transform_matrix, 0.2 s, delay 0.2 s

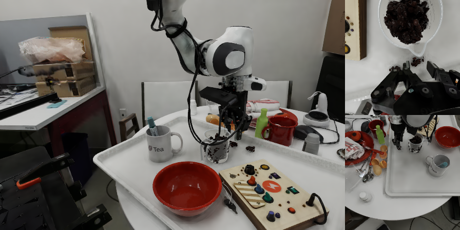R 697 -33 49, -3 0 -100, 25 97 -1, 41. Camera 155 -369 396, 59 71 -39, 75 -66 -7
matrix: -0.967 0.253 -0.035 0.697 0.253 0.967 -0.004 -0.033 0.033 -0.013 -0.999 0.049; gripper: 0.041

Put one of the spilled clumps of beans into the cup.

matrix: -0.968 0.252 -0.009 0.707 0.252 0.968 -0.003 -0.033 0.008 -0.005 -1.000 0.015; gripper: 0.040
